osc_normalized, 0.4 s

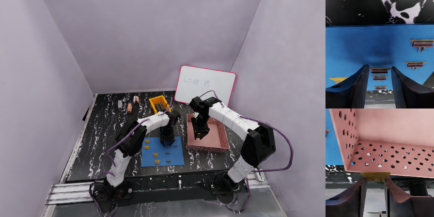R 240 -166 130, -1 1 -100, 0 -100 -1, 25. L 252 13 24, -3 -1 -100, -2 -100 1, 33. Camera -124 68 826, 64 -4 -76, -5 -100 1

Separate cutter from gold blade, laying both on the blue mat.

[0.000, -0.001, -0.002, -0.003, 0.000, 0.000, 1.00, -0.005, 0.002, -0.009, 0.008, 0.008, 0.001, 1.00]
